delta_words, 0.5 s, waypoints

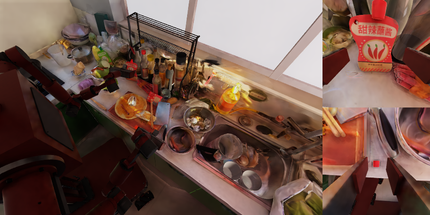R -34 841 335, 23 92 32, 82 0 -57, 31. L -253 793 882, 25 54 80, 96 0 -30, 92. Camera 910, 0 83 56, 100 0 0

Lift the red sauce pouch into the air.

R left 14 down 11 near 23 tipaway 34 cw 1 tipright 24 close 1 L right 11 down 23 away 34 ccw 1
